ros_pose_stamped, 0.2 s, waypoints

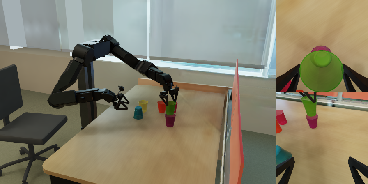R 340 -235 180, 85 25 -47, 29 -96 0, 99. L 612 -92 181, 30 -20 -93, -56 -83 0, 76. Camera 935 -1673 843, -32 88 -34, 94 34 0
right_pose: {position: {x: 0.3405, y: -0.2348, z: 0.1796}, orientation: {x: -0.848, y: -0.124, z: -0.509, w: 0.073}}
right_gripper: {position: 0.0990}
left_pose: {position: {x: 0.6122, y: -0.0924, z: 0.1807}, orientation: {x: 0.940, y: -0.288, z: 0.176, w: 0.051}}
left_gripper: {position: 0.0757}

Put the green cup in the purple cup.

right_pose: {position: {x: 0.3405, y: -0.2347, z: 0.1797}, orientation: {x: -0.848, y: -0.125, z: -0.510, w: 0.073}}
right_gripper: {position: 0.0997}
left_pose: {position: {x: 0.6133, y: -0.0897, z: 0.1465}, orientation: {x: 0.942, y: -0.286, z: 0.168, w: 0.049}}
left_gripper: {position: 0.0699}
